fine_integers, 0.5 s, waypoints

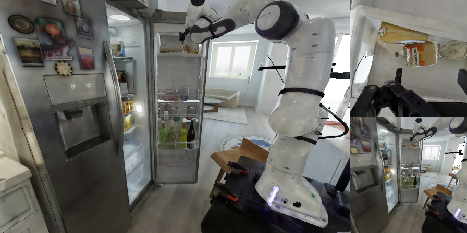R 688 -360 1549, 58 -73 -37, 73 67 -18, 78. Camera 73 626 1344, 56 -77 -31, -80 -59 2
68762,-35988,154881,7030,18981,-7090,7761

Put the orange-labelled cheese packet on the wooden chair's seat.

75310,-43851,151368,6439,19233,-7627,7732
